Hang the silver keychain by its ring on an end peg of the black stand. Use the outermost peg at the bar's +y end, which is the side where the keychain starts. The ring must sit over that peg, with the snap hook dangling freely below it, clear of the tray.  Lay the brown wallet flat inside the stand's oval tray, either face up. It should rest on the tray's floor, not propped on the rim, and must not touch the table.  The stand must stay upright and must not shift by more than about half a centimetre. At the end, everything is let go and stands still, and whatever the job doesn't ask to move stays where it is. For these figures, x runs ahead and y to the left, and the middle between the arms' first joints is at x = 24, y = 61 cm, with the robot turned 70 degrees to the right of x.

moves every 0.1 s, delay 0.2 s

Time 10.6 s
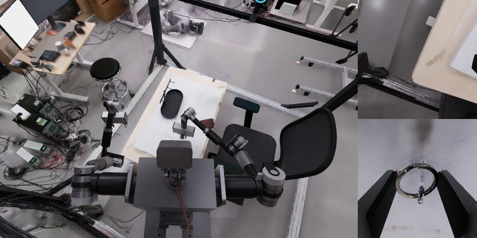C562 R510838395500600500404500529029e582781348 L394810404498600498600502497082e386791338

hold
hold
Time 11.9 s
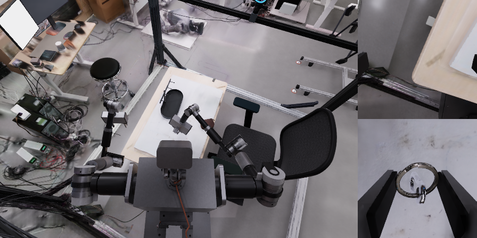C562 R491830404465594499423472557029e579782345 L394810404498600498600502497082e386791338

R474459564479543539500e488508484
R493463569477542537500e488506486
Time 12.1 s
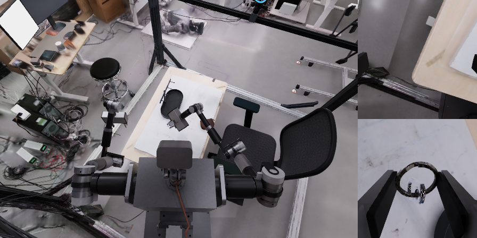C562 R479821415439579505454460579029e577784342 L394810404498600498600502497082e386791338

R509472567478538533500e490505487
R520484559480533528500e492504489
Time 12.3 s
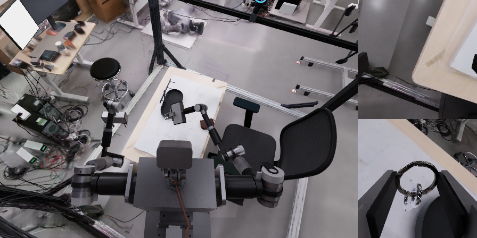C562 R475812430422560517494465594029e574785339 L394810404498600498600502497082e386791338

R523493544484525521500e494504491
R516499525490514512500e497502494
